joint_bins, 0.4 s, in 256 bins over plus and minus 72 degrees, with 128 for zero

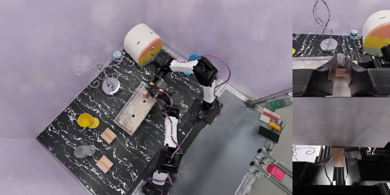R joints 2 118 75 -36 -87 102, 377 -120 186, -3 100 -6, -100 -3 0, 21. L joints -63 118 84 37 -65 1, 378 -93 238, 100 4 1, 3 -100 3, 22. Camera 207 161 1056, 16 -23 -96, -79 -62 1

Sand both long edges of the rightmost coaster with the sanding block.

128 128 128 128 128 128 0 128 128 128 126 146 127 0
